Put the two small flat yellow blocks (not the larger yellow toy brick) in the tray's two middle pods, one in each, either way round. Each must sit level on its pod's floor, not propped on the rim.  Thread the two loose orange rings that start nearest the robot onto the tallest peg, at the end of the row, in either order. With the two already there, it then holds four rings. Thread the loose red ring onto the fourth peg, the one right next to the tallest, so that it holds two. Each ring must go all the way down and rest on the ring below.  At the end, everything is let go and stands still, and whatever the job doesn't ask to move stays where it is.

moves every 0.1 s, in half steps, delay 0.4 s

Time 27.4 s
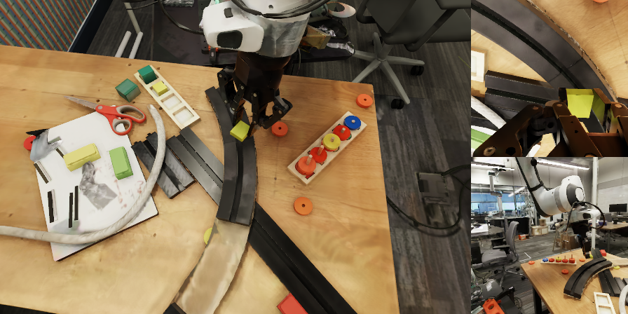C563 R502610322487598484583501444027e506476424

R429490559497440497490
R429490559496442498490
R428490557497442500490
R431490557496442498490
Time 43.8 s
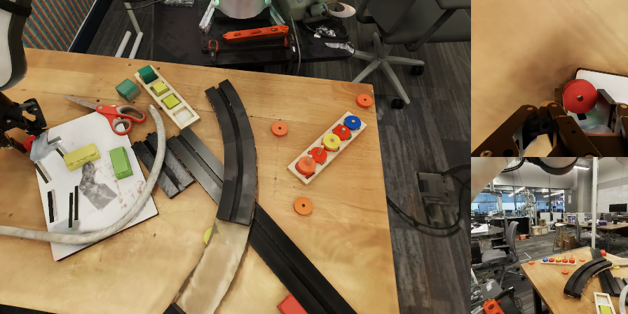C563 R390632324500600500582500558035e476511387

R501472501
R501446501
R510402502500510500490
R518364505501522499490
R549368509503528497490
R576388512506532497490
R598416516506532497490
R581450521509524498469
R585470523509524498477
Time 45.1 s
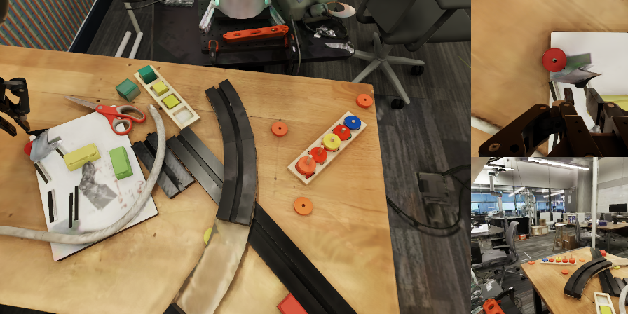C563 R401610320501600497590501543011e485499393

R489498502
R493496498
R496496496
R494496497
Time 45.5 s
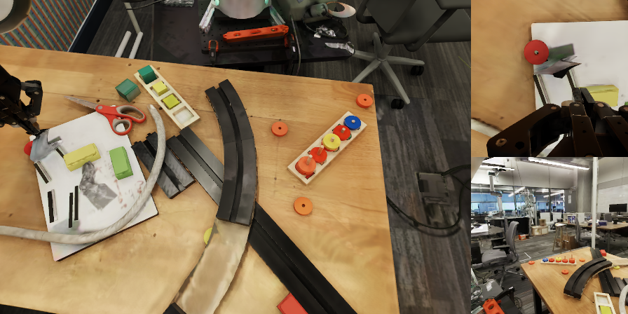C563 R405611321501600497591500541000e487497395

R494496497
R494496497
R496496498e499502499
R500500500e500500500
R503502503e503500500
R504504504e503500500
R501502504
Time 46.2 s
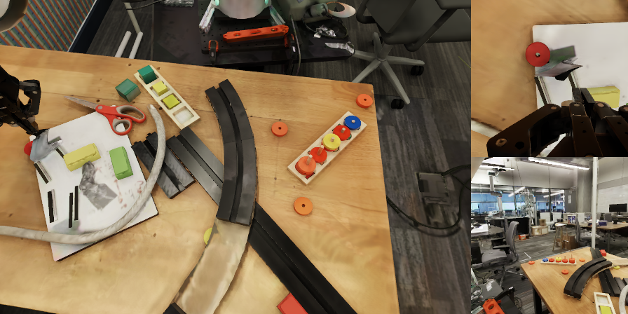C563 R404611321501600497591500541000e486497395

R501502504
R501502504
R501502504
R501502504
R501502504
R503502503
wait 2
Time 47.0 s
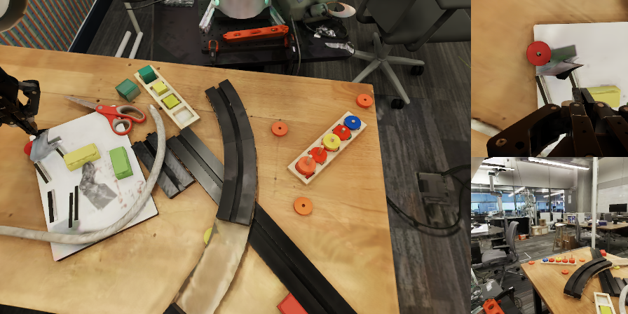C563 R404611320501600497591500541000e486497395

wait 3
R483488505500490500540
R463478510501480501540
R444488510501472501540
R433500509500468500540
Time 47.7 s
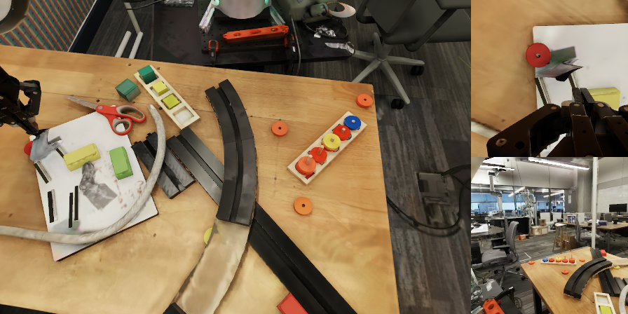C563 R404611321501600498591500541000e486497395

R436514507500470500535
R448522502501474499526
R464528493501478499517
R477528486500480500508
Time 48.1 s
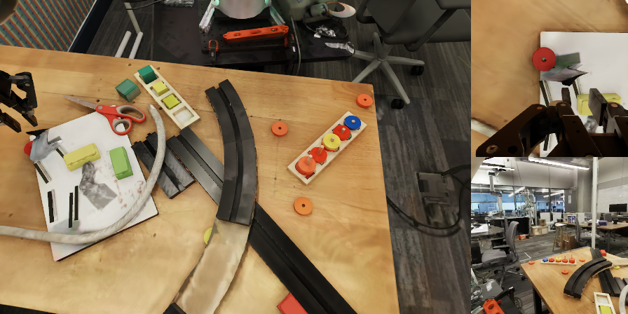C563 R399609323500600499588500548030e484498394

R482526484500482500500
R485524484499484501500
R485520487499484501500
R484520488497486500500
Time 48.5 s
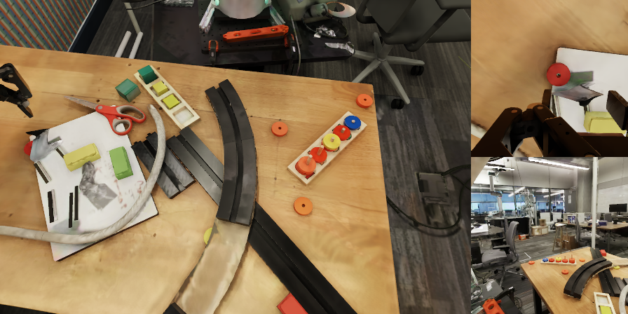C563 R394612324501600500584499555057e481500393

R481520488497486500500
R482516489497488500500
R485510489496490501500
R488506489496490501500
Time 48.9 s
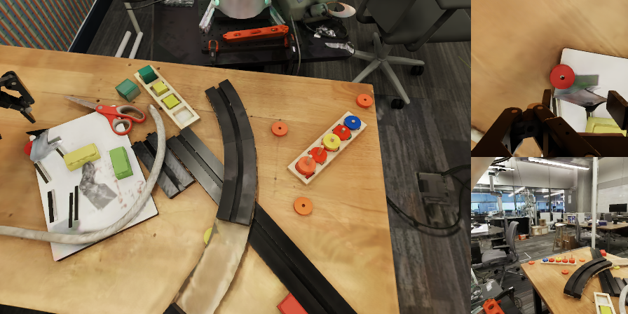C563 R393615323500600502581499559057e479503391

R489502488496492501500
R489500488496492501500
R488502489496492501500
R490502492496494501500
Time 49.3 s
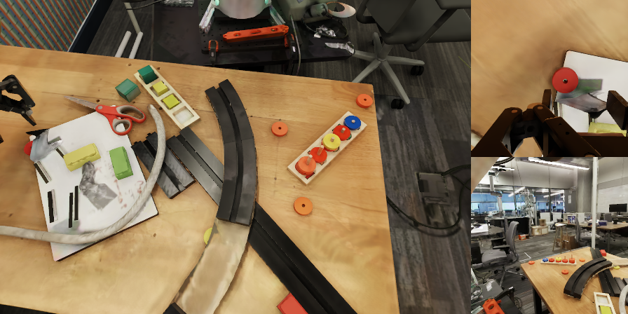C563 R392617323500600502579498561057e478505391

R492504494
R496502496
R499502496
R502500496
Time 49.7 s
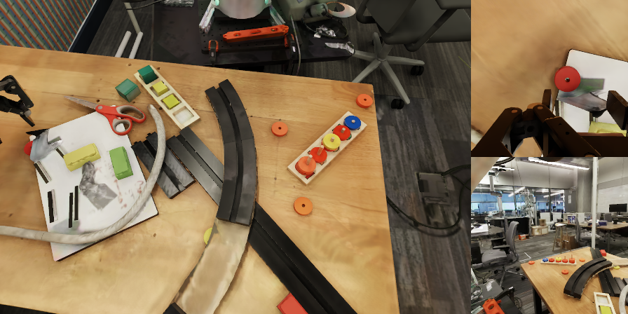C563 R391617322500600502578499563057e478505391

R503500497
hold
hold
hold
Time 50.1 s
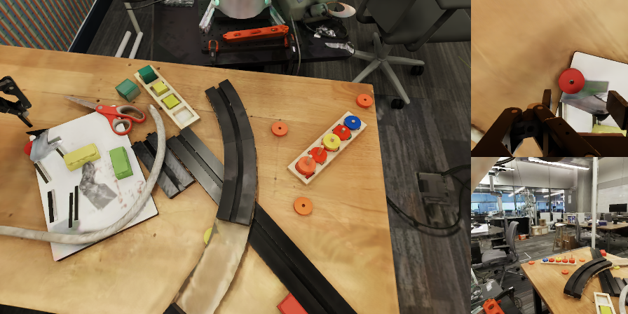C563 R391617322499600501577500564057e477505391

hold
hold
R501516501
R500530500
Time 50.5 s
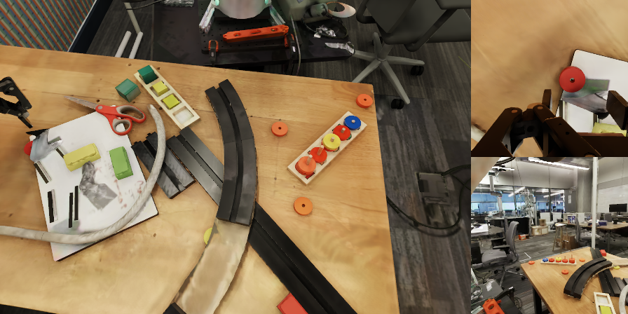C563 R391617322500600500577500563057e477506390

R500546500
R501552501
R501542501
R501536501
R500528500
R500524500
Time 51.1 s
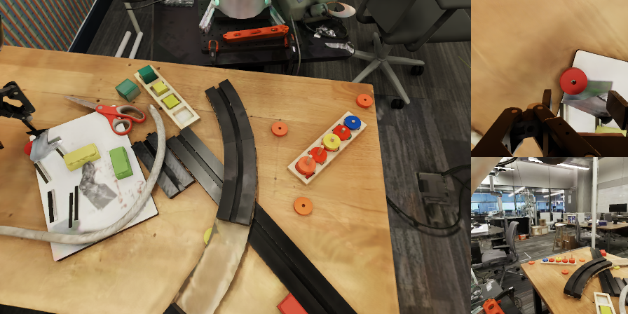C563 R391622321500600500577500563057e477507389

R500520500
R500520500
R499518499
R499518499
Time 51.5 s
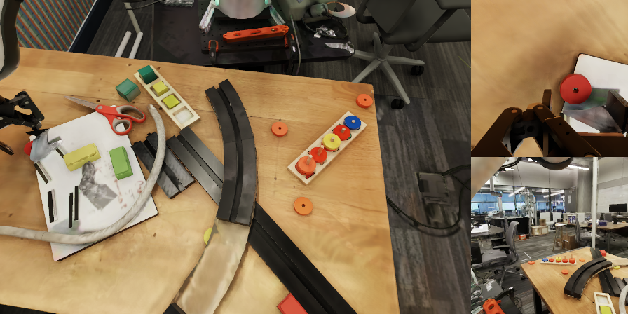C563 R391627322500600501577500563057e476510388

R499518499
R499512499
R499508499
hold
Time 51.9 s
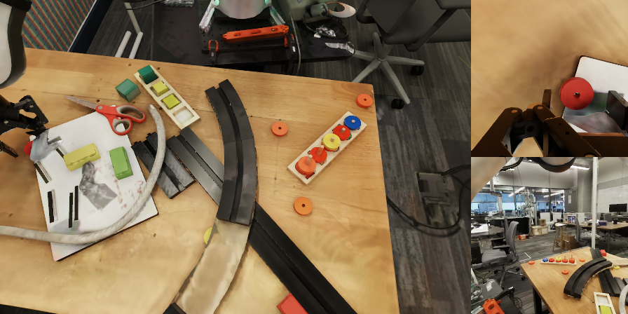C563 R391630322500600501577500563057e476511387

hold
hold
hold
hold
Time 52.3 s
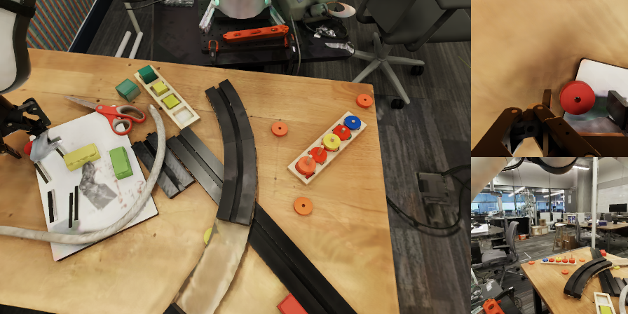C563 R391632322500600501577500563057e476512387

hold
hold
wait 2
R500500500501500499460
R500500500501500499460
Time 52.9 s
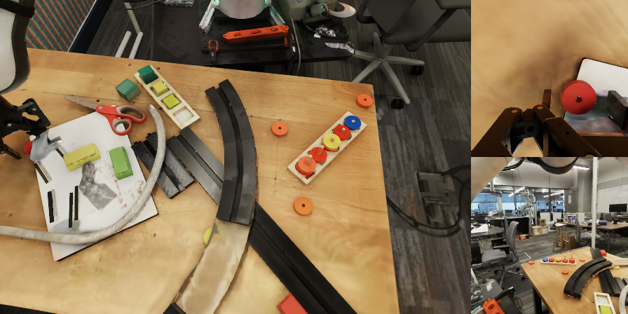C563 R391632322500600500577500563057e475512387

R500500500501500499460
R501500501501500499460
R503500503501500499465
R503500503501500499465
R503500503501500499465
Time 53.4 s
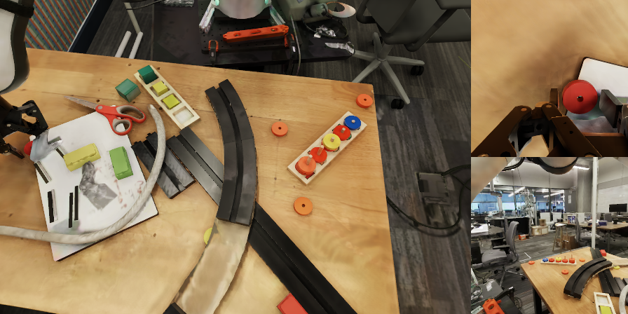C563 R391632321500600500577500563035e475512387

R503500503
hold
hold
hold
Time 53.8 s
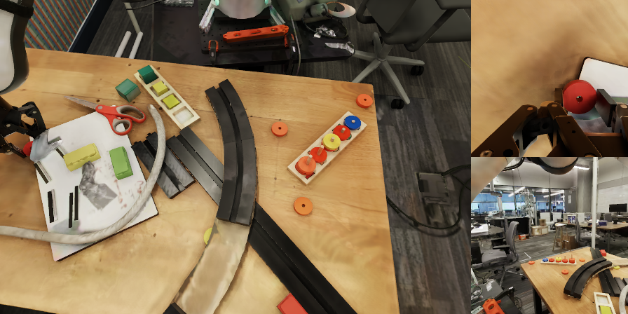C563 R391632321500600500577500563035e475512387

R501472501
R501444501
R507402502500510500490
R513364505500522500490
R541370506501530501490
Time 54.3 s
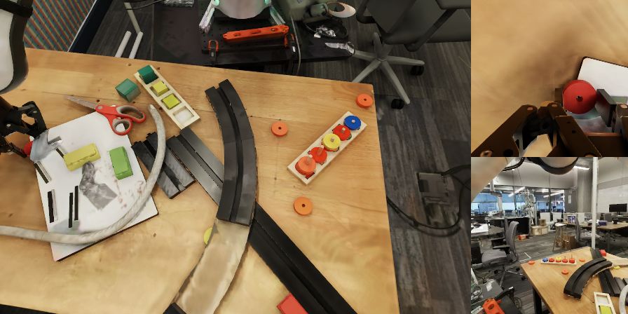C563 R391632321500600500577499564035e475512387

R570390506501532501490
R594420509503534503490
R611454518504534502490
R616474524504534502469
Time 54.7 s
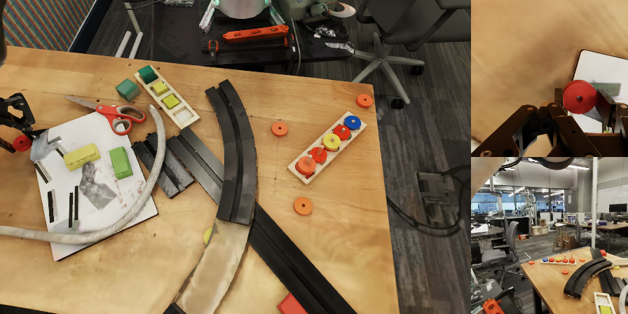C563 R391622320501600500580499560035e477509389

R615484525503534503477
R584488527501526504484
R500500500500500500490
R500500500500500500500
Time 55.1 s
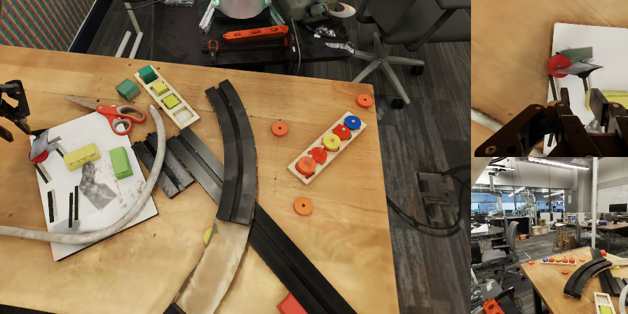C563 R404610317502600500588498547016e485500392

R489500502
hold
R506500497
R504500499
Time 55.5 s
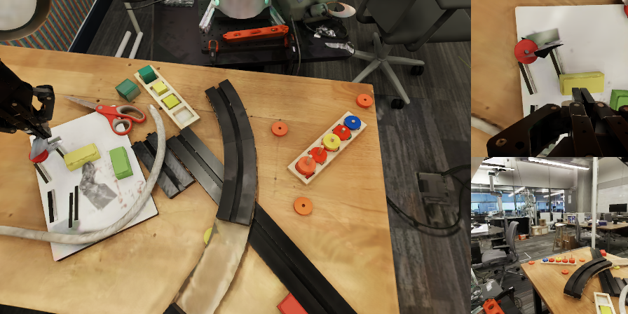C563 R411609317502600501591498542000e490496394

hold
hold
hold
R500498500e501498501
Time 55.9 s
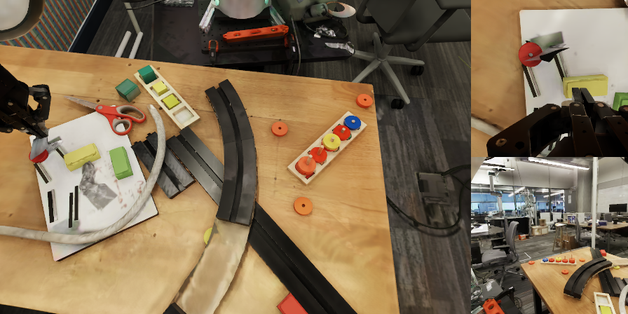C563 R411610317502600501591498542000e489497394

R497498503e500500500
R496498501e500500500
R496498501e500500500
R496498501
R496498501
R496498501
R496498501
R496498501
R496498501
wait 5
R493502501500516500540
R484504501500532500540
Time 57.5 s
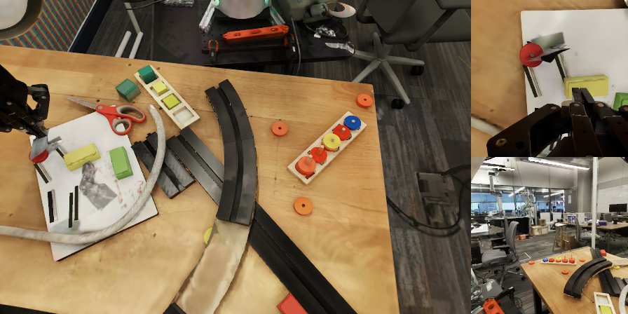C563 R410610318502600501591498542000e489497394

R476504500500546500540
R472506499500552500540
R472508496500554500535
R472510496500556500526
R473510494500556500517
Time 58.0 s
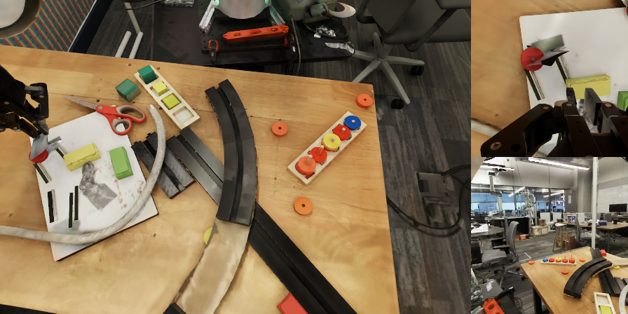C563 R409609318502600501595498531021e489497393

R473510494500556500508
R473510494500556500500
R475510493501556499500
R483508494501540499500
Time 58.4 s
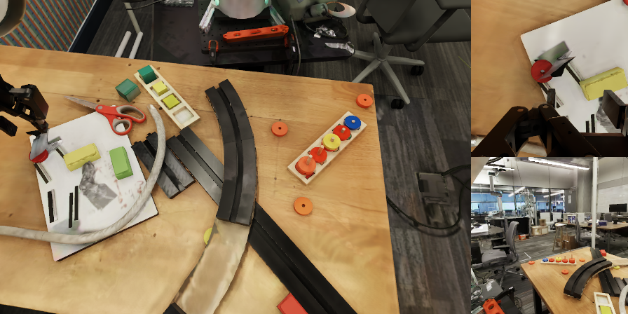C563 R404610318501600500600499503057e488499392

R485508495503536500500
R485508495503534500500
R485506495500534500500
R485506495500536500500
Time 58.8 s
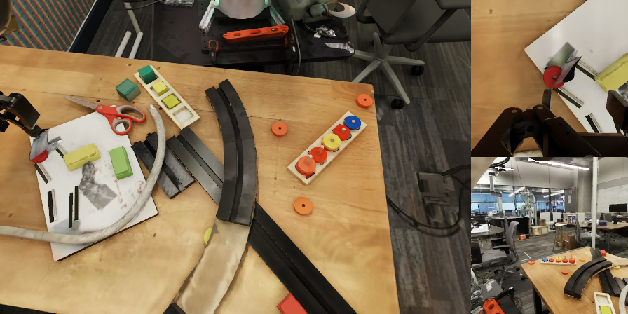C563 R400610319501600500597499476057e487502390

R485506495500536500500
R486506496501536499500
R490506495501526499500
R494506497501516499500
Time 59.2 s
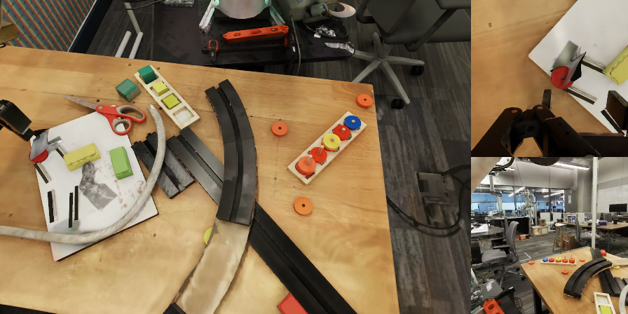C563 R397611318500600500592500460057e487504388

R499506496501508499500
R502506496
R502504496
R502504496
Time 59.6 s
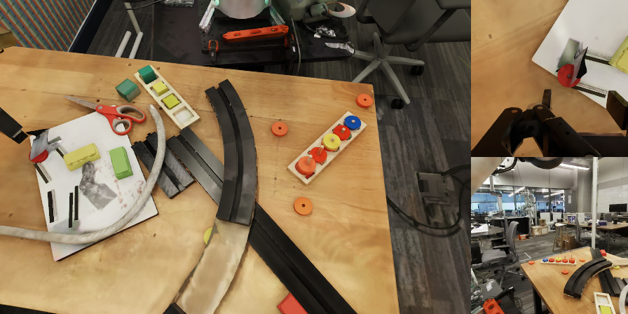C563 R395611318500600500585500448057e486505387

R501504499
hold
hold
hold
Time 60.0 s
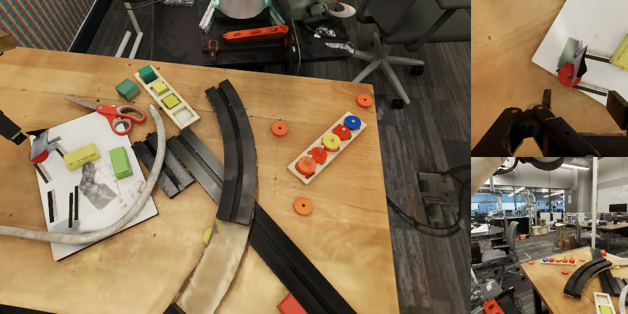C563 R395611318500600500584500446057e486506387

hold
hold
hold
hold
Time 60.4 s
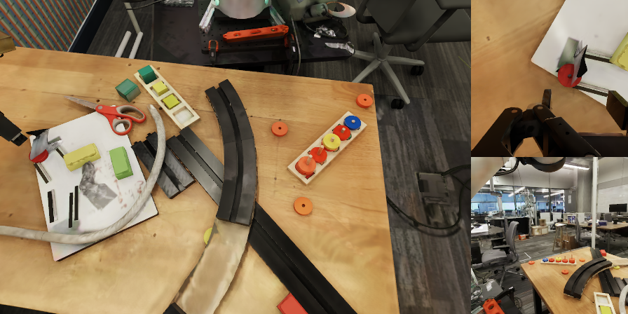C563 R395612318500600500584500446057e486507386

hold
R499518499
R496538496
R496556496
R493568495
R493570493
R491566490
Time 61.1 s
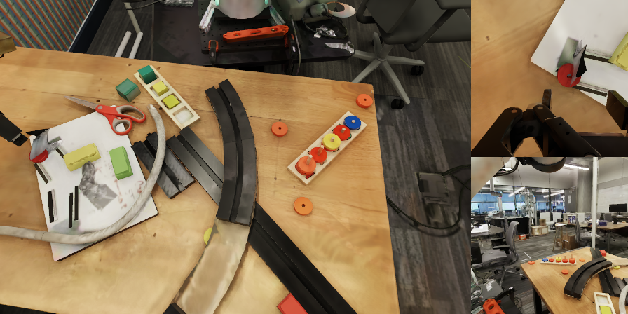C563 R396613318501600501584500446057e486508385

R491548490496496501500
R488538489494496503500
R488532489493496501500
R489526488493496501500
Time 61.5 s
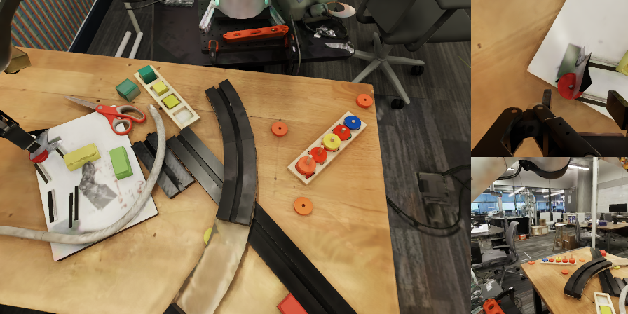C563 R396622319501600503583501445057e486511383

R491526490494494500500
R491524490494494500500
R491520490494494500500
R491518490493494501500
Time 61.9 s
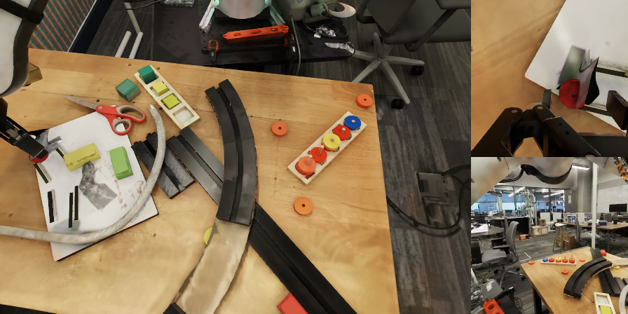C563 R396627319500600503583501444057e486514382

R491518490493494501500
R491518490494494500500
R492516491494492500500
R492514491496492501500
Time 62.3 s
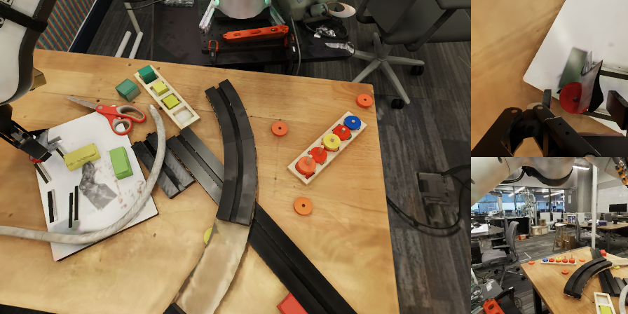C563 R396629319501600503583501444057e485515381

R491512490494494500500
R491512490493494501500
R491510490493494501500
R492510491494494500500
